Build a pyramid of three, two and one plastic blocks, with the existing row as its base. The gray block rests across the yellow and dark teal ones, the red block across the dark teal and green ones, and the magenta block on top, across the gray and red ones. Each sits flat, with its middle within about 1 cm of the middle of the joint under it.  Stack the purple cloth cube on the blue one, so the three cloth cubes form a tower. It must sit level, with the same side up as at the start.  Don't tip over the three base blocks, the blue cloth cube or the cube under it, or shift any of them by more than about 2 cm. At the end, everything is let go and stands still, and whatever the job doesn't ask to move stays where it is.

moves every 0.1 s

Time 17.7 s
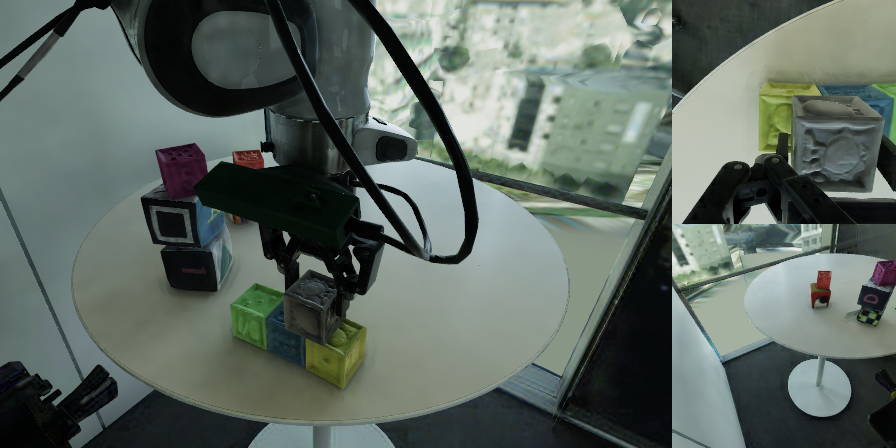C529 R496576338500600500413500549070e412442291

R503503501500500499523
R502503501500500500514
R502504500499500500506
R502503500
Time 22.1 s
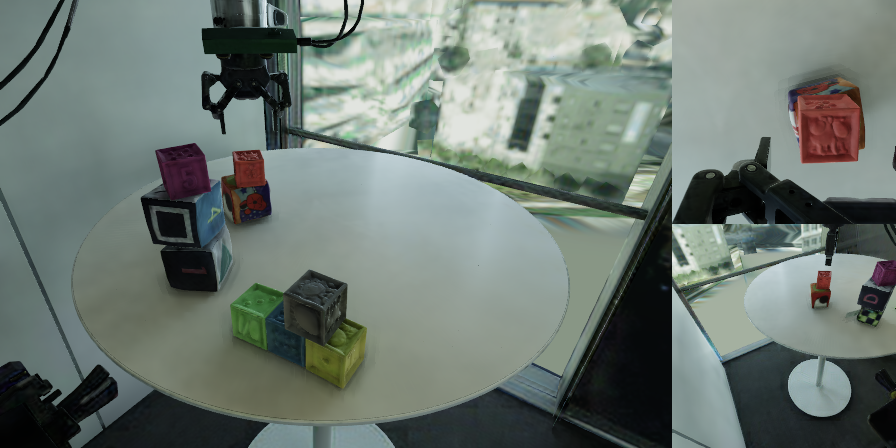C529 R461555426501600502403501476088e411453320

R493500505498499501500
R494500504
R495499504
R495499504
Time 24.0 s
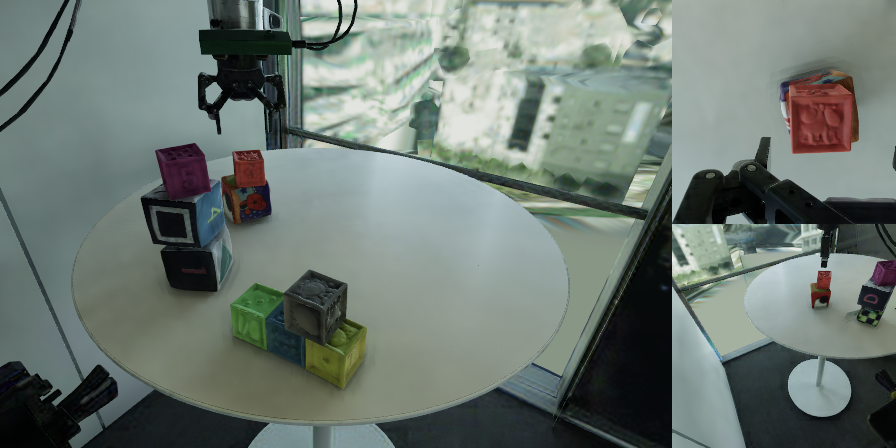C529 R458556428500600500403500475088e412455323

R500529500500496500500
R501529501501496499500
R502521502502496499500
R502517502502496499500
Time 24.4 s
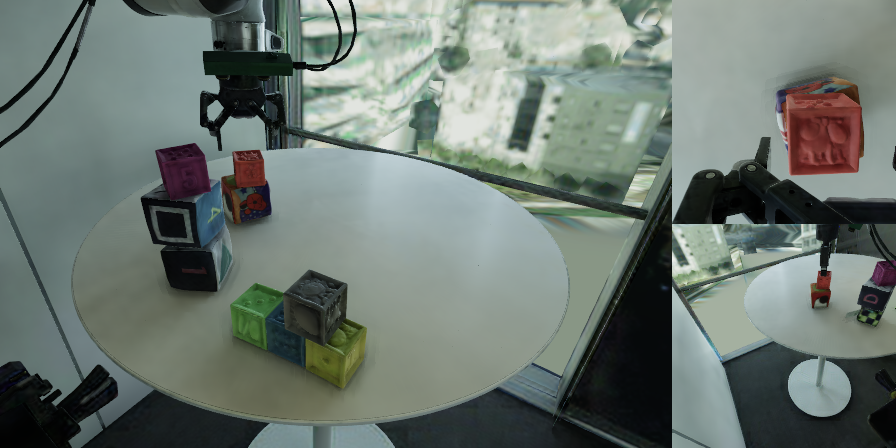C529 R458564428499600497403498474088e413457326

R502513501503496499500
R502512502503497498500
R501512501503497498500
R501512501503497498500
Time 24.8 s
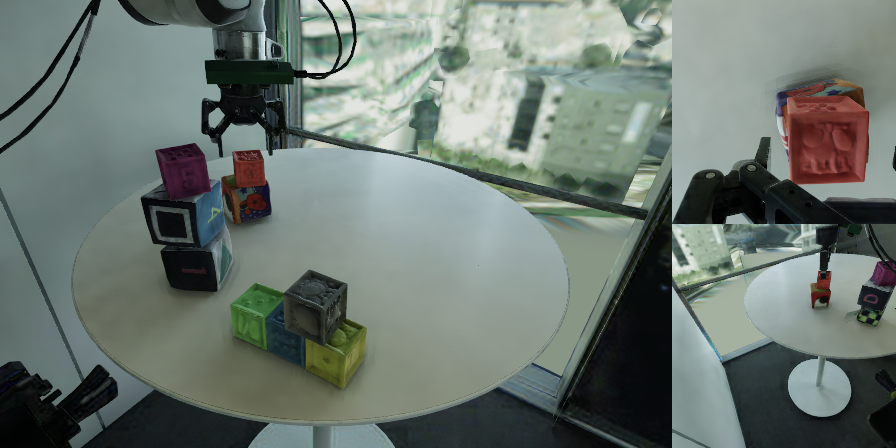C529 R458567428499600497404498473088e413458327

R501512501503497498500
R502512501503497499500
R502510500503497499500
R502507500503497499500
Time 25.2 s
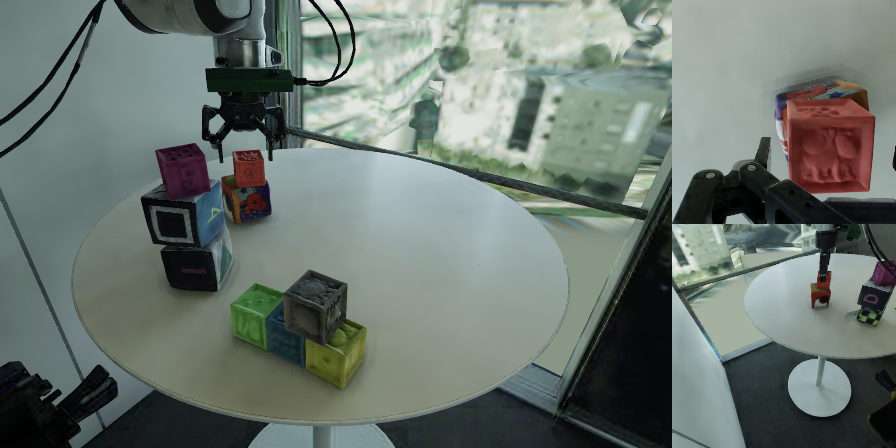C529 R458570428499600497404498473088e414459328

R502504500503498498500
R502503500503498498500
R502502500503498498500
R501501499502498499460
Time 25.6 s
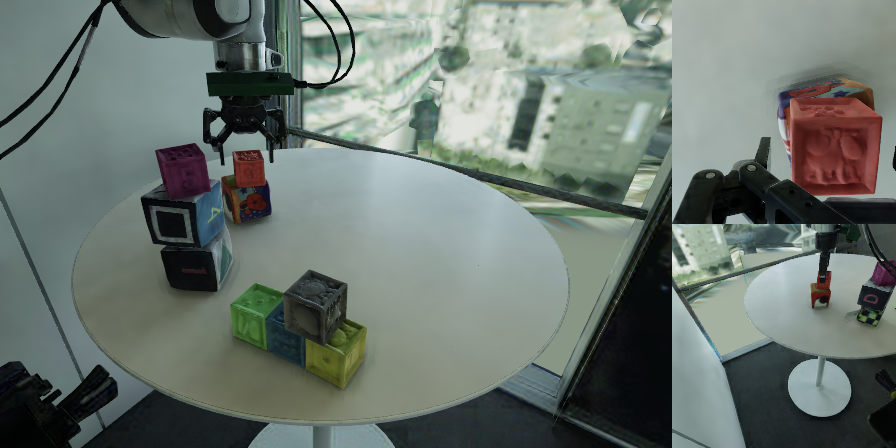C529 R458571429500600499404499473087e414459328

R501500498501498499460
R500498498501499500460
R500497498501499500460
R500496498500500500460
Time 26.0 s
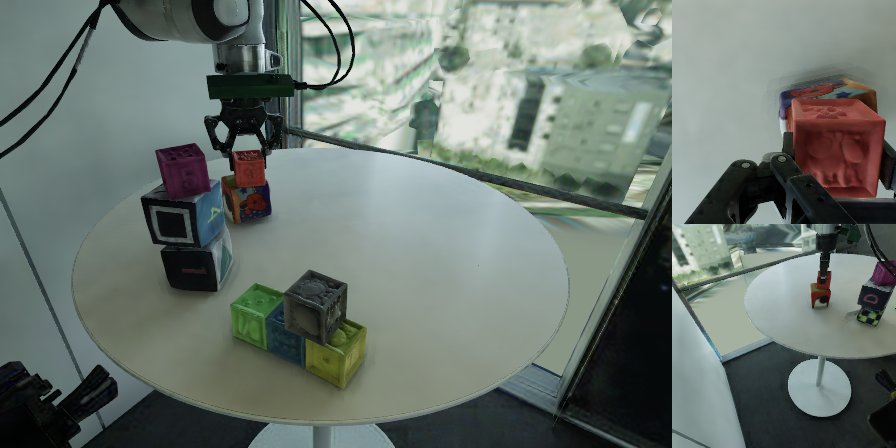C529 R458571429500600500404500471058e414459328

R500497498500500500460
R500499498500500500460
R500500499500500500460
R500500500500500500460
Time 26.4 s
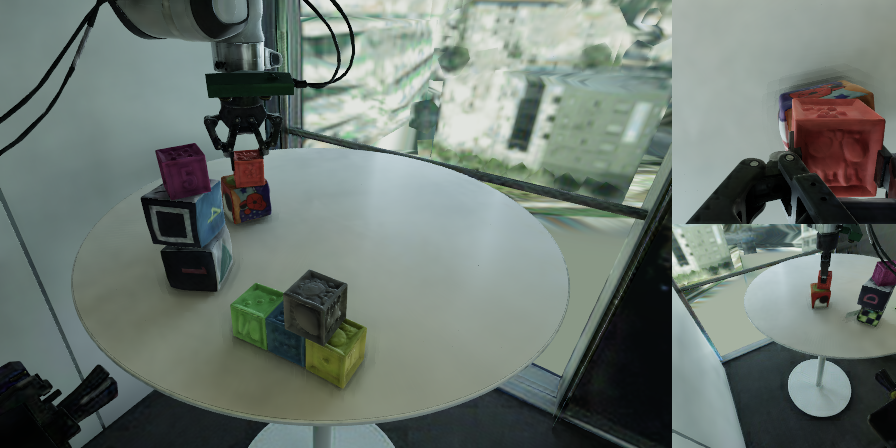C529 R458571428500600500404500471050e413458327

hold
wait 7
R501485500
R502470499500499500490
R513461485500494501490
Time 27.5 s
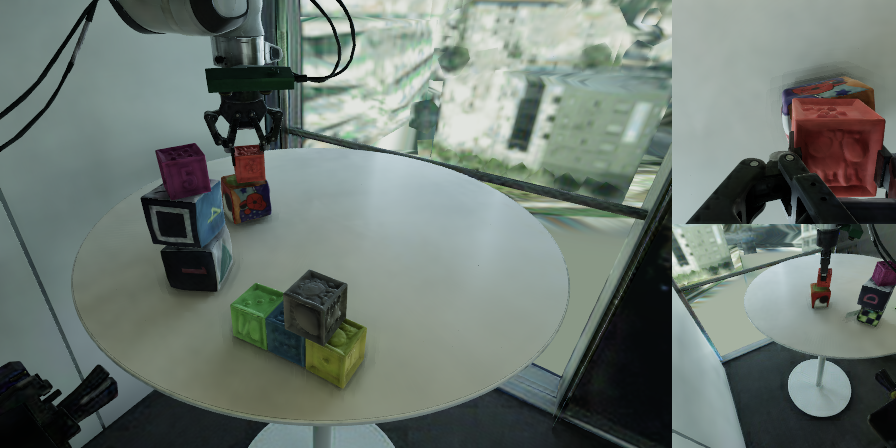C529 R459567429501600502405502470050e413457325

R524457469498489501490
R530469458498487501490
R531483453497487502490
R527495452497487502490
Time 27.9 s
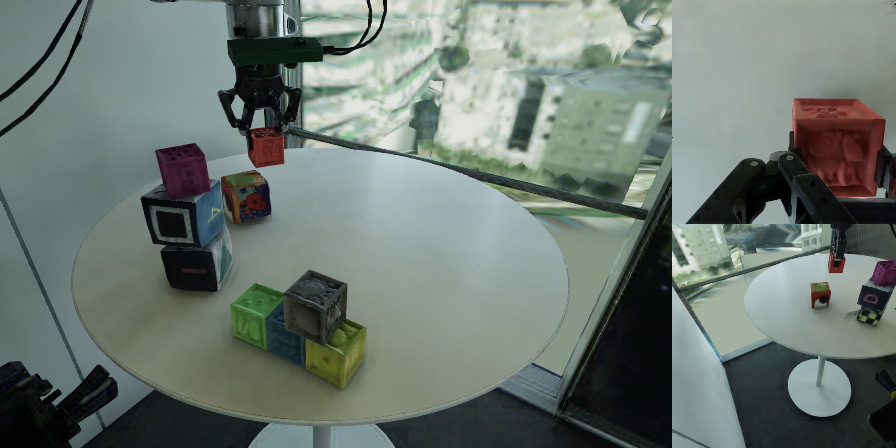C529 R470557419502600502409503459050e414452318

R514501464497491502490
R512504466498491502490
R513504466498490502490
R519505462499489501490
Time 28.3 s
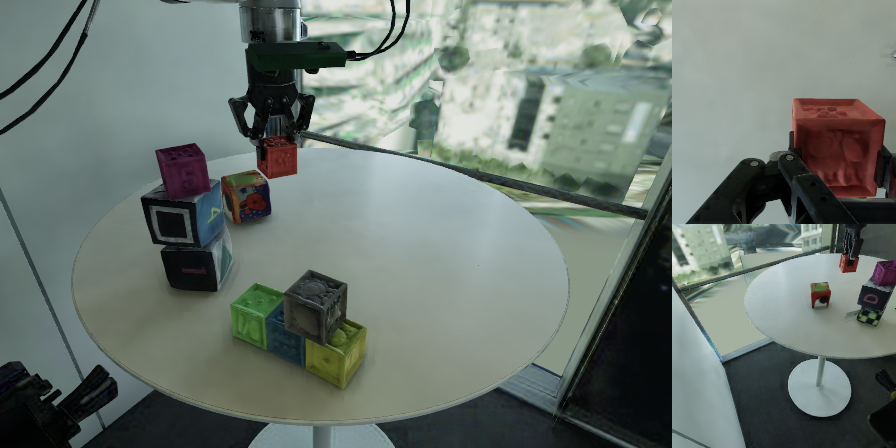C529 R476558409501600500413501450050e415450314

R515503470500492501490
R515503467500492501490
R513504464500491501490
R514505459501489500490
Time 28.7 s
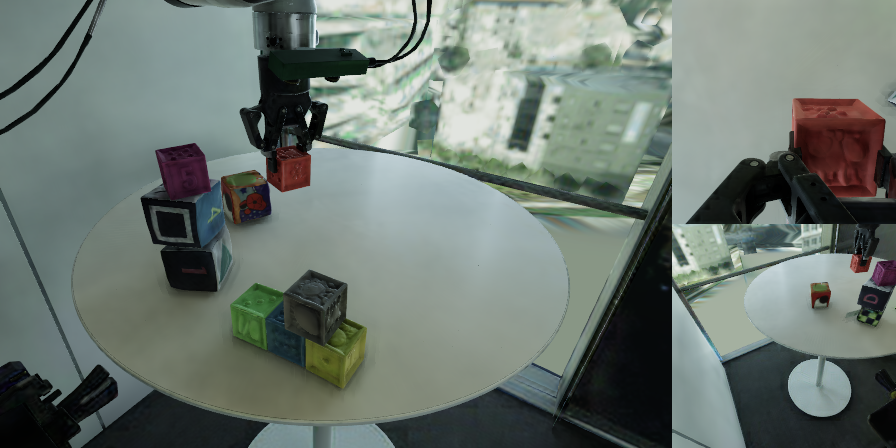C529 R482560399500600499419500442050e416449310

R510503468501492500490
R506503465501492500490
R503503462501491501490
R503504456501489501490
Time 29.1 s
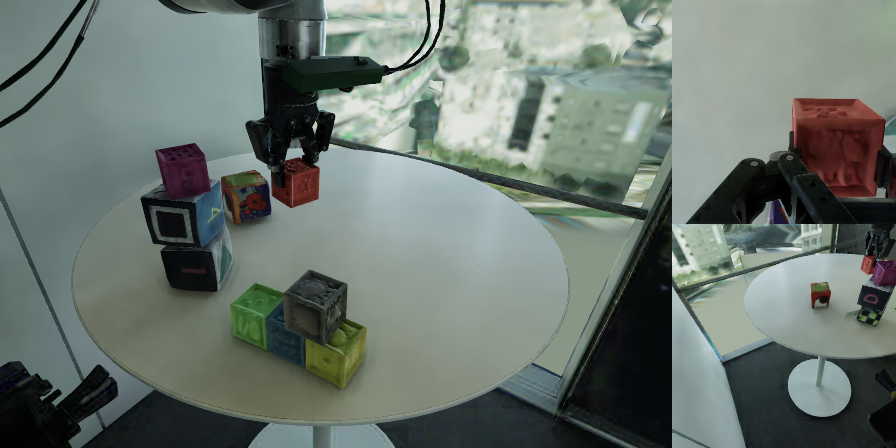C529 R485561388500600499424499435050e415446306

R502503465501492500490
R499502463501492500490
R496503461501491500490
R495503455501489500490
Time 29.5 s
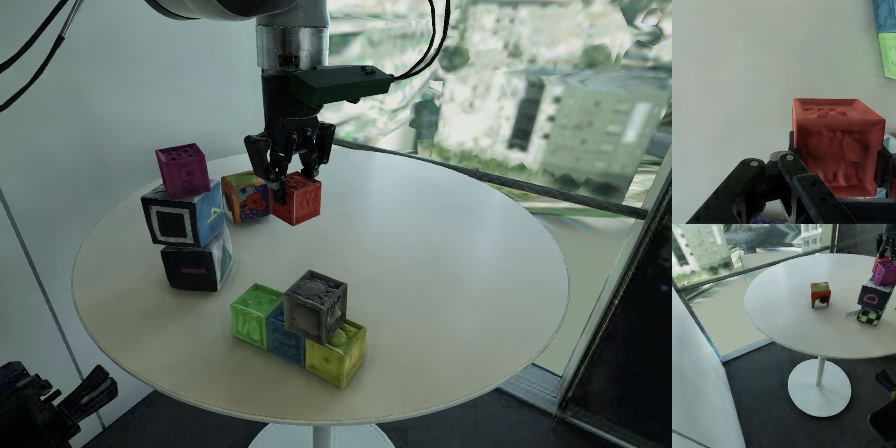C529 R486563377500600499431499428050e412444300

R496502464501492500490
R494502462502492500490
R493503460502491500490
R491505454501490500490
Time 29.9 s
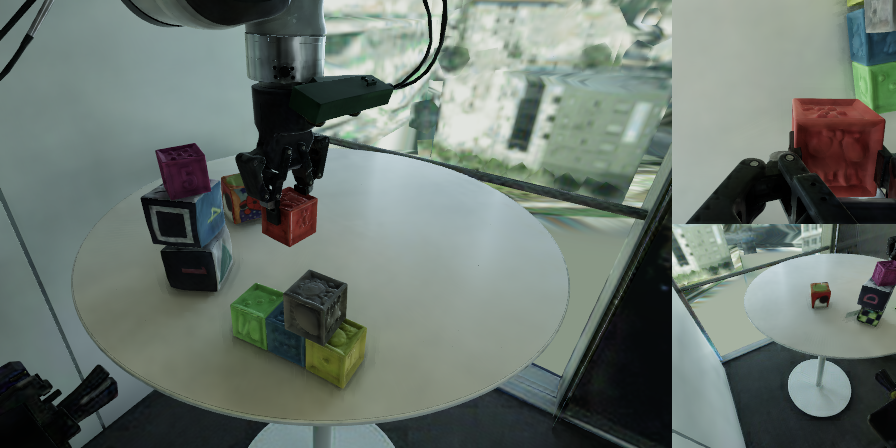C529 R485564366500600499438499422050e409442294

R493504464501492500490
R494507464501492500490
R495509465501492500490
R496512465501492500490
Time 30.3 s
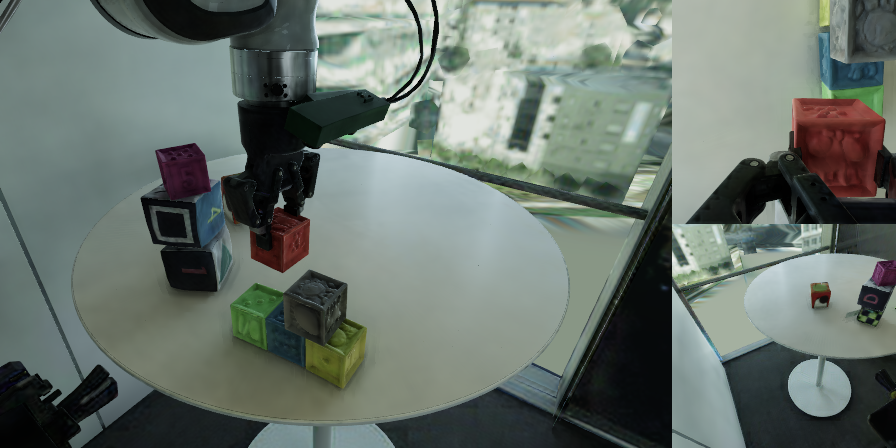C529 R483567355500600499445499416050e406440290

R497511468501492500490
R498507478502495500490
R500507484502496499490
R502508489
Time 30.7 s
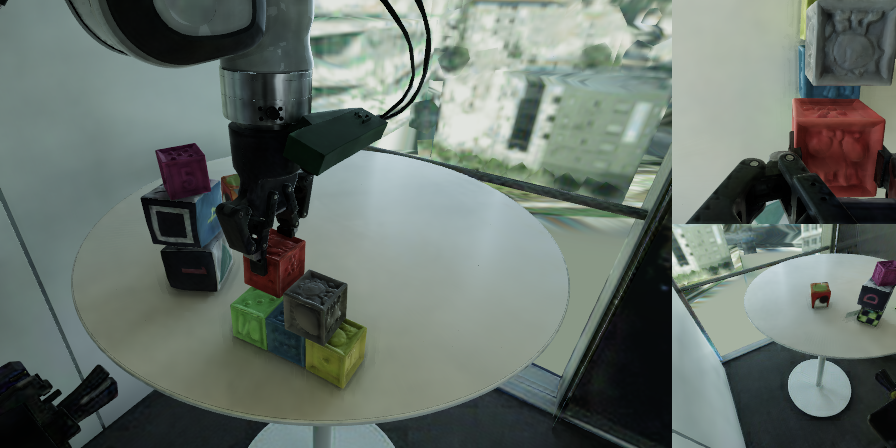C529 R482570348500600499450499413050e405440287

R503509490
R503509491
R504509492
R505509493500499500490
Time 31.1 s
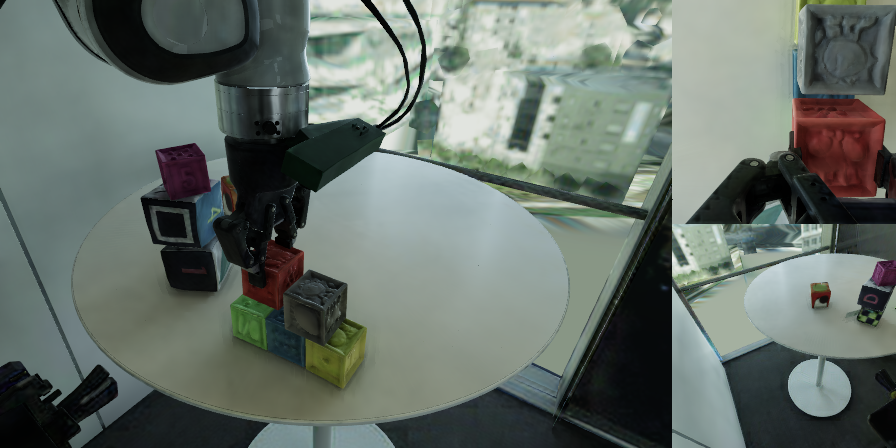C529 R482573346500600500451500413050e405440287

R505509494
R506510494
R506509495
R506507496
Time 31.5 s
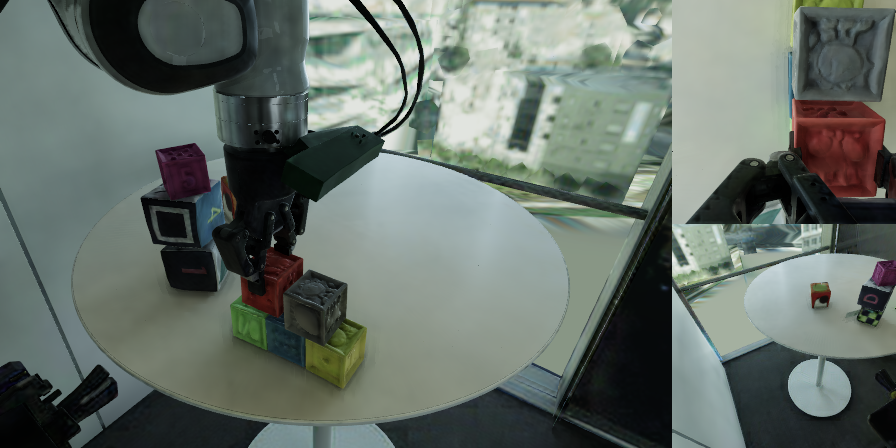C529 R482574345500600500452500412050e405440287

R506505497
R506504498
R506503499
R505503499
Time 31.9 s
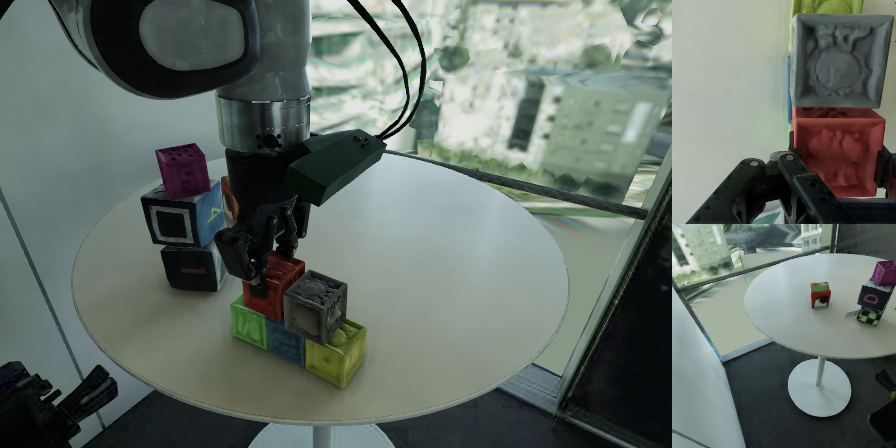C529 R483575344501600500452500412050e406440287

R504502500
R502501502
R502500503
R501499503
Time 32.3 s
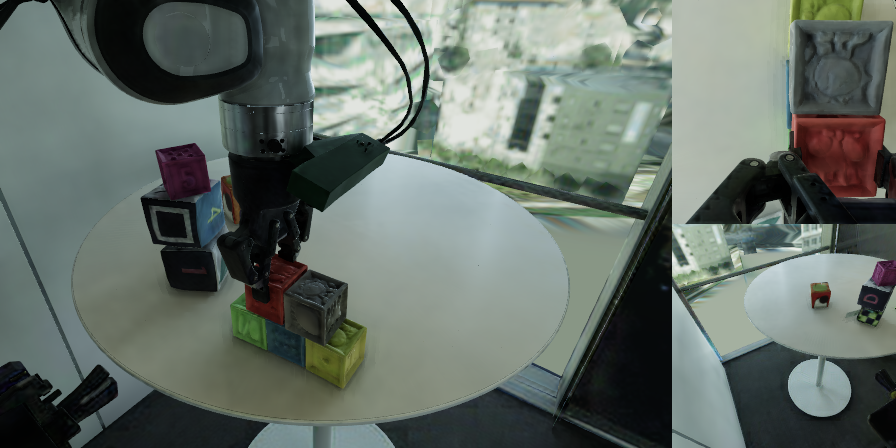C529 R483576344501600500452500412050e407440288

R501499503
R500499502
R499499502
R498500501
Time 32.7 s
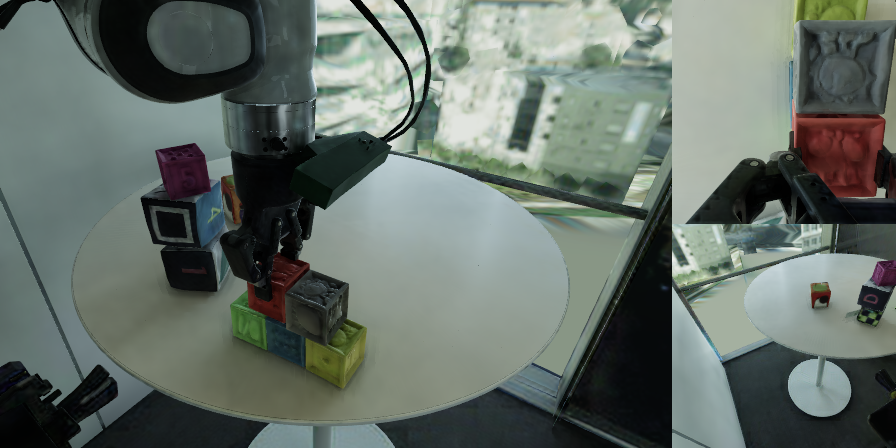C529 R484575344501600500452500412050e407440288

R498500501
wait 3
R499502500
R499505500
R499505500
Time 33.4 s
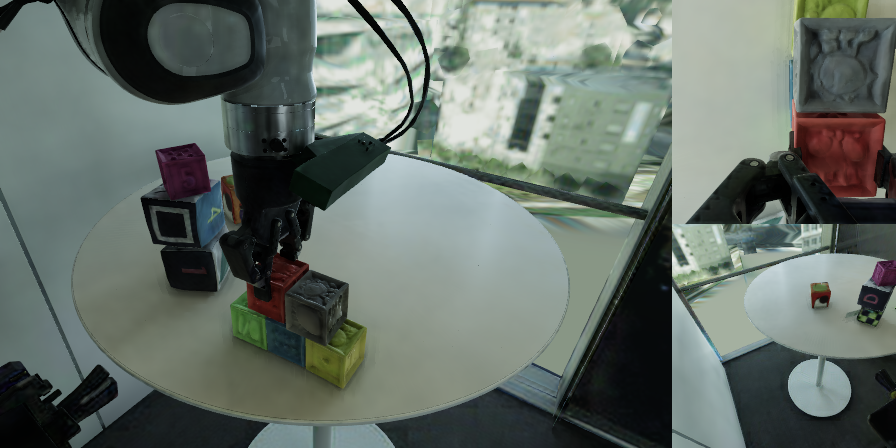C529 R483576344500600500452500412050e407440288

R499504500
R500502500501500500539
R500501501501500500539
R501500501501500500539
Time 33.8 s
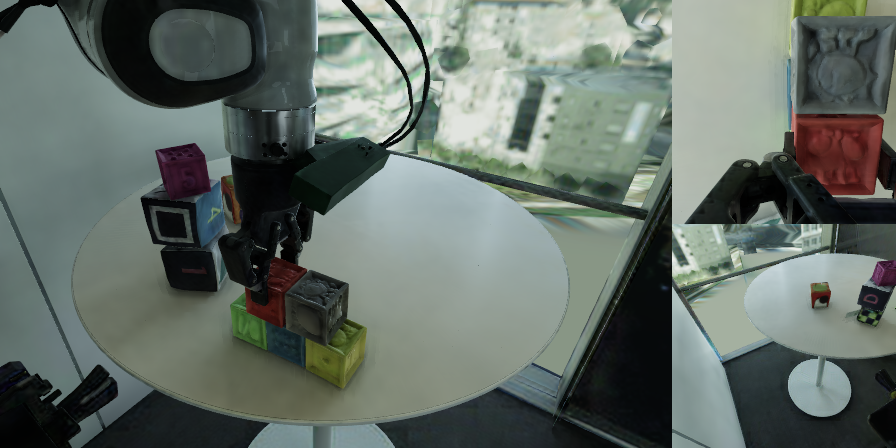C529 R483577344500600499452499413061e407440289

R501500501501500500532
R501500501501500500523
R501500501500500500514
R500500500500500499505
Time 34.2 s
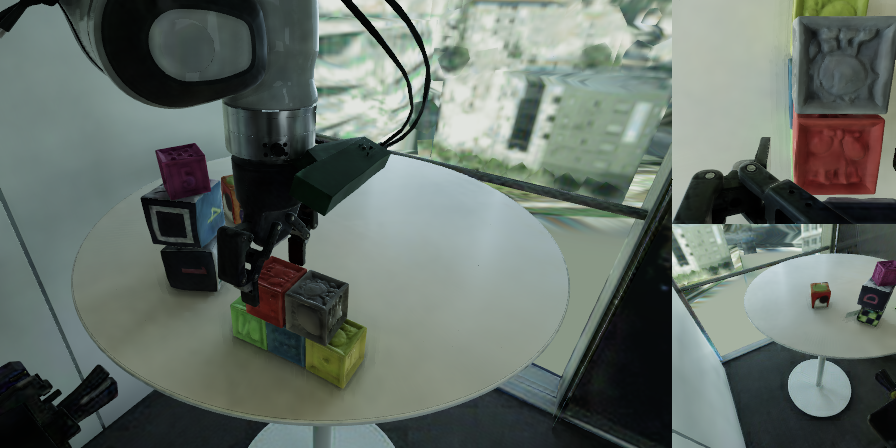C529 R483576344500600500452500413088e407440289

hold
hold
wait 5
R499486499
R499470499
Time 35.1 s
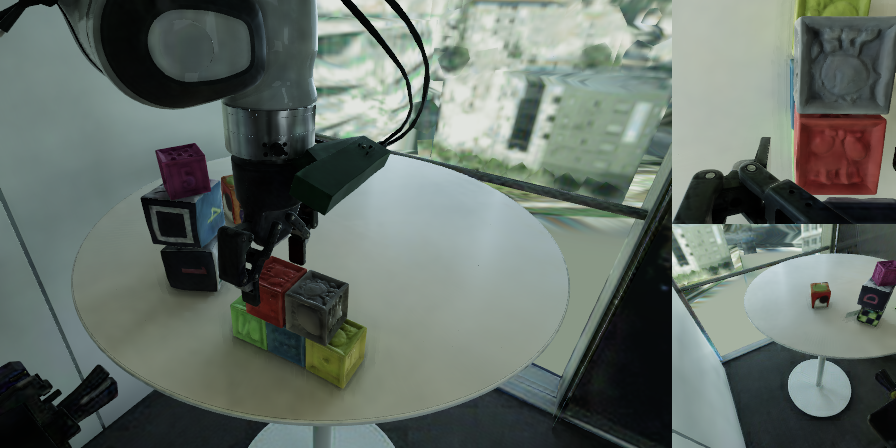C529 R484576345500600500452501412088e407440288

R496449503500507500500
R490431505499513501500
R480423512499517501500
R471422518499519501500
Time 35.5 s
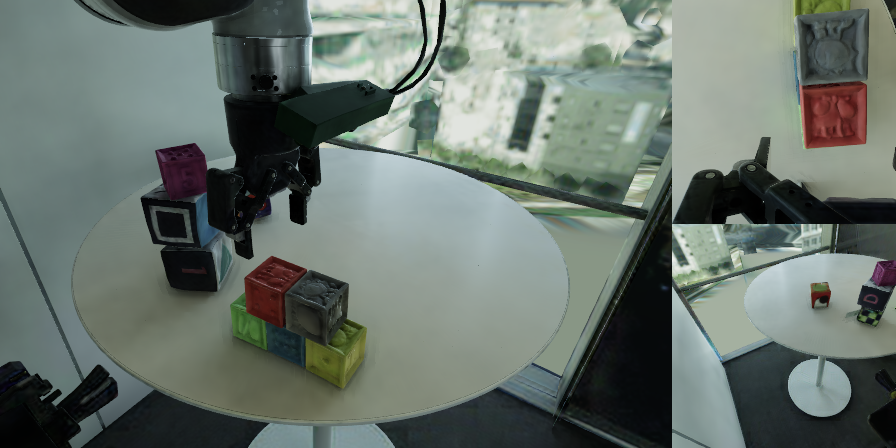C529 R482560348501600501442502419088e399439282

R460432526499520501500
R453442530498520501500
R453457530498518502500
R456468528498516502500
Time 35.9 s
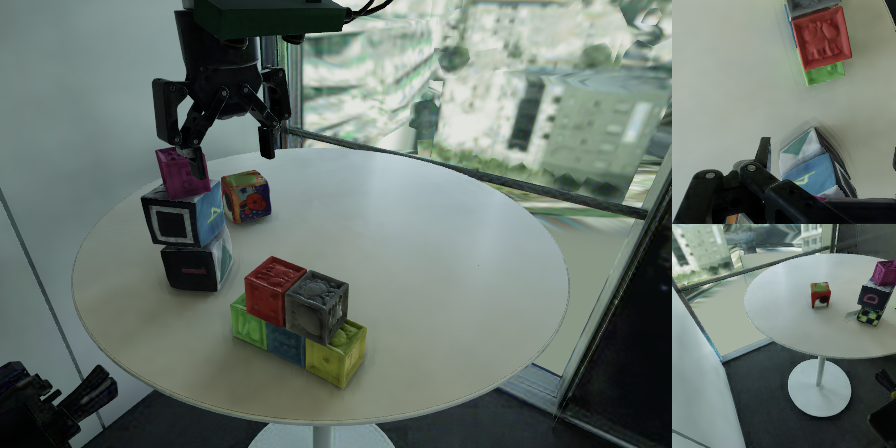C529 R470544358503600501428503430088e391438276

R460475526499515503500
R472482517499512503500
R472483518499511503500
R471484518499511504500
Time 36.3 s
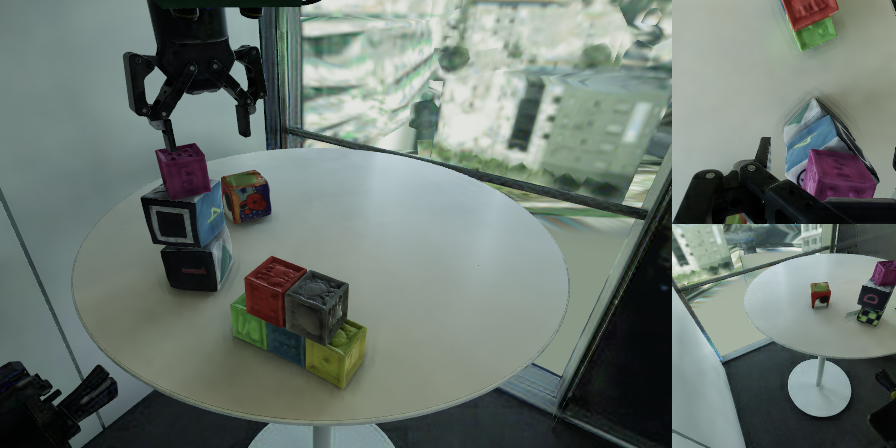C529 R462540365503600501421503439088e388438275

R469483519499511504500
R471484518499510503500
R478486512499508503500
R481489509498506503500
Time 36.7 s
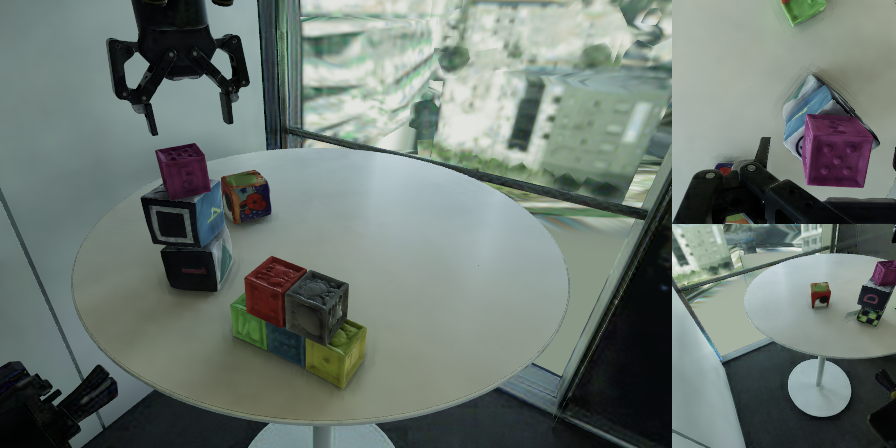C529 R455538371503600501416503445088e387438275

R483491507498504503500
R483493506498503503500
R484494506499503503500
R485494506499503503500
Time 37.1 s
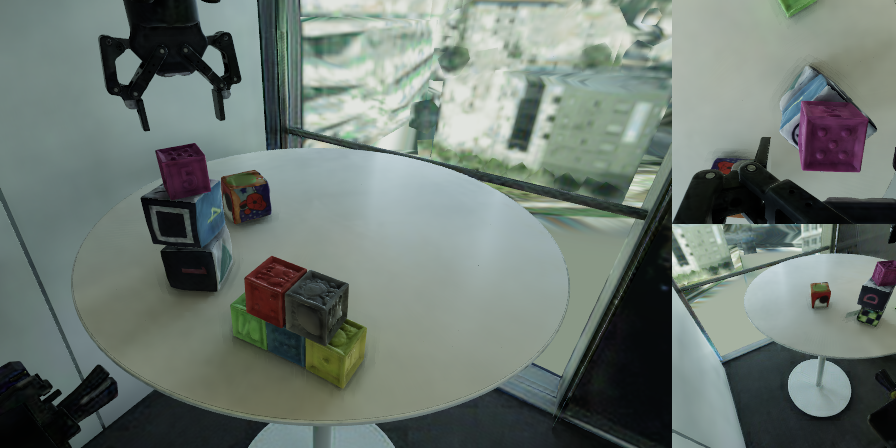C529 R452537374503600501415503447088e387438276

R486495506499503503500
R487495506499503503500
R487495506499502503500
R490495504499502503500
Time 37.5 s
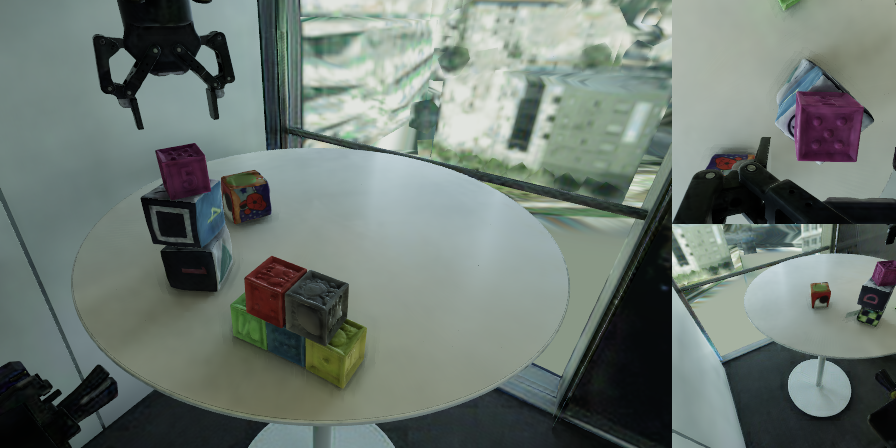C529 R450537375503600501415503448088e387438276

R492495503498502503500
R494495502498502503500
R494495502498502503500
R494495501498502503500
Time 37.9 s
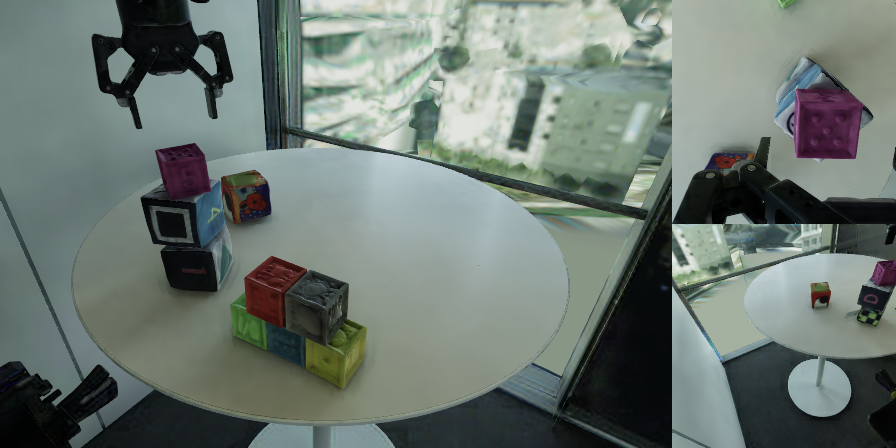C529 R449537375503600501414503449088e387438276

R494495501498501503500
R496495501499501503500
R498497501
hold
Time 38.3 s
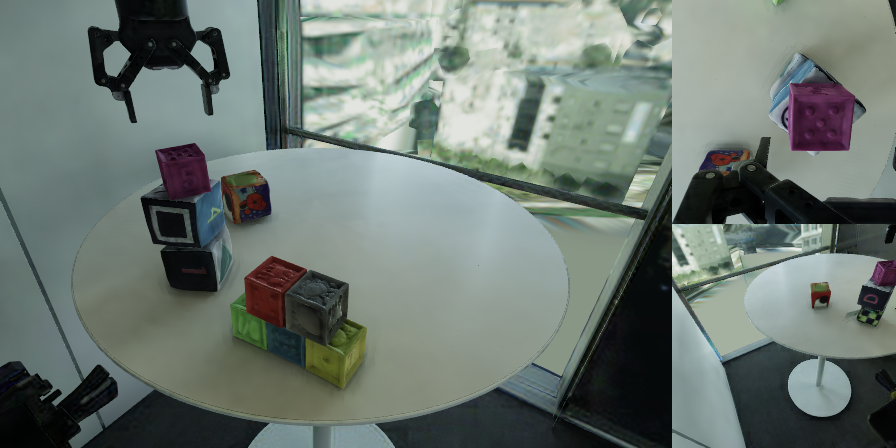C529 R448536376500600500414500449088e387438276

hold
hold
hold
hold
hold
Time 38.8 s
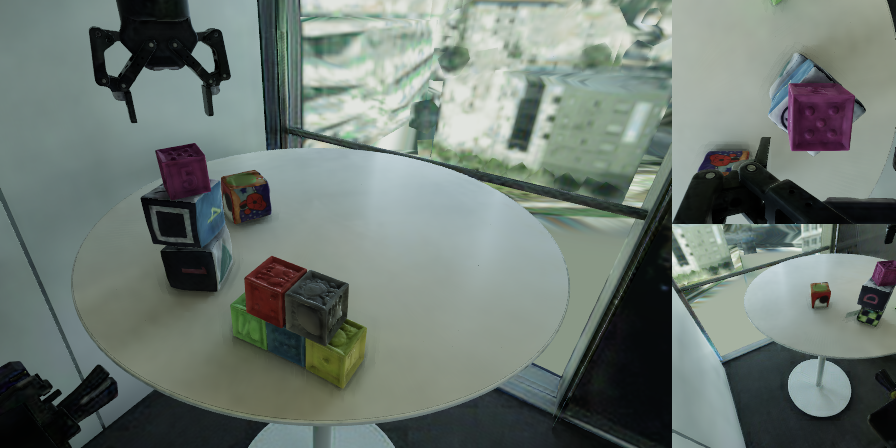C529 R448536376500600500414500450088e387438277

hold
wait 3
R500512500
R500521500
R500529500
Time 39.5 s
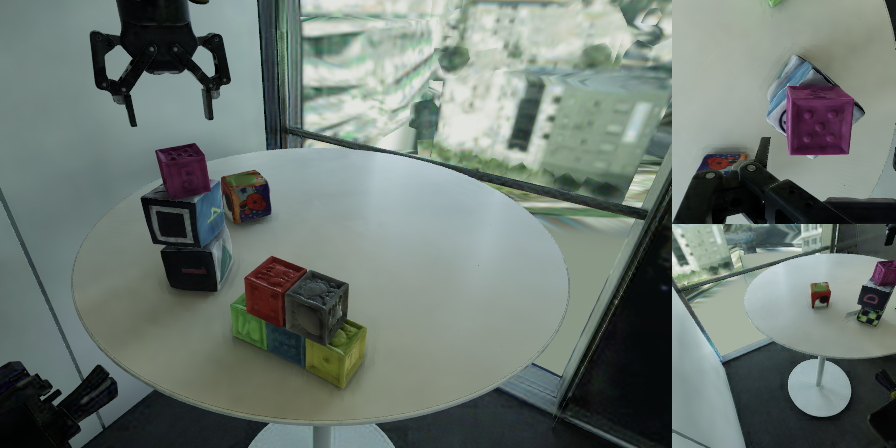C529 R448538375499600499414499450088e388438277

R501531502
R502524502
R502520503
R502517503
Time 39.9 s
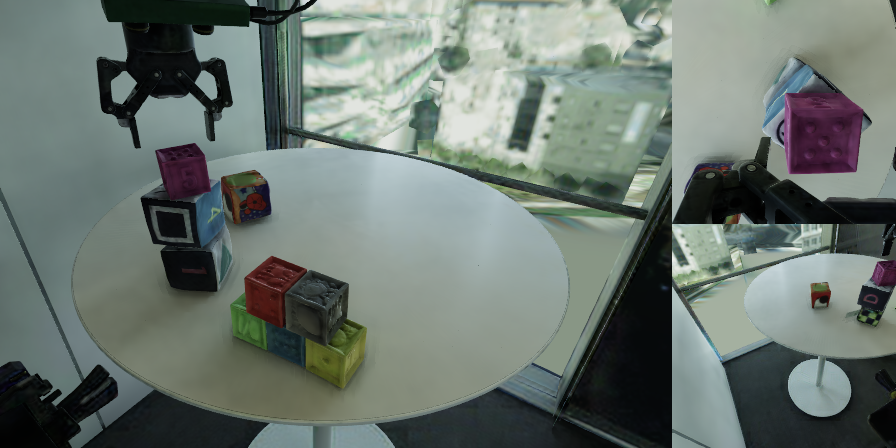C529 R447544375498600498414498450088e390438280

R502516503502500498500
R502515502502500498500
R502515502502500498500
R502515502502500498500
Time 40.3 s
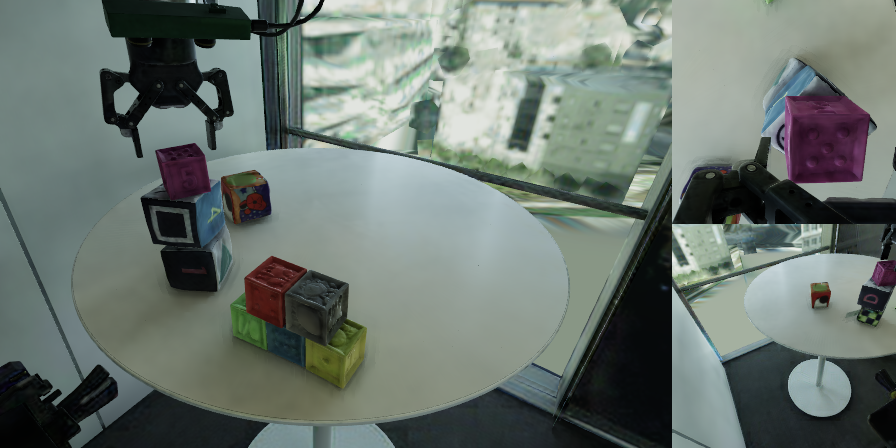C529 R447548375498600498414497450088e390438281

R502515502502500498500
R502513503502500498500
R502510503502500498500
R502507503502500498500
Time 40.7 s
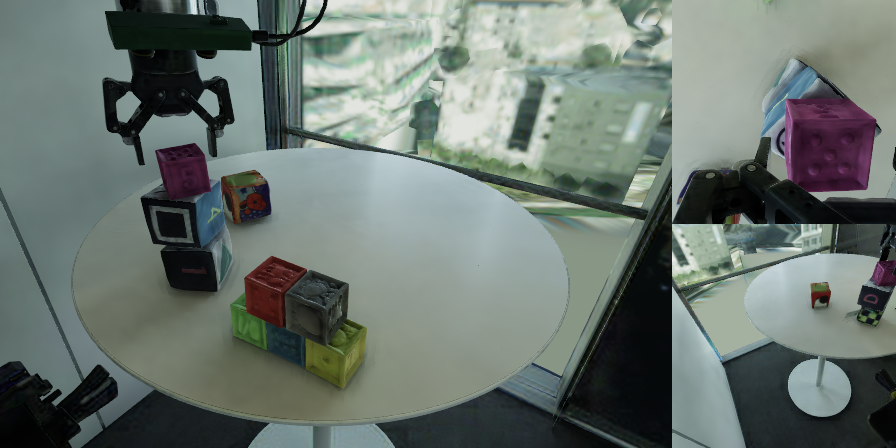C529 R447550375498600498414497450088e391438282

R502505502502500498500
R502505502502500498500
R502504501502500498460
R501503500501500498460
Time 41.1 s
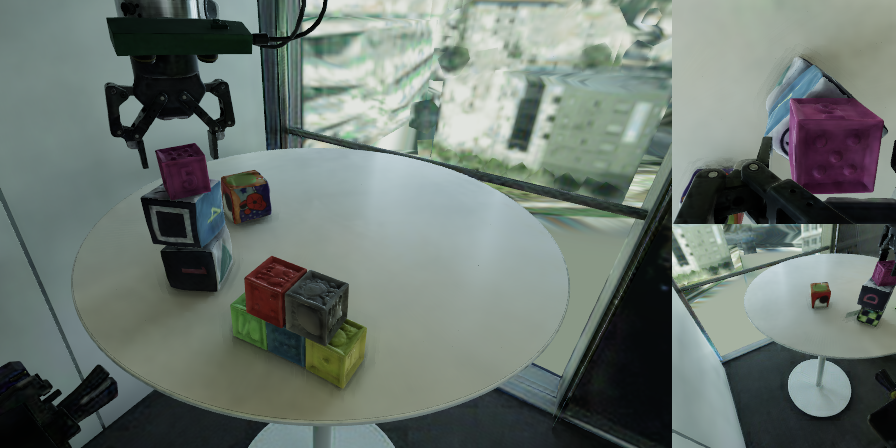C529 R448551376499600500414499450081e391438282

R501501500501500499460
R500500499500500499460
R500499499500500499460
R500498499500500499460
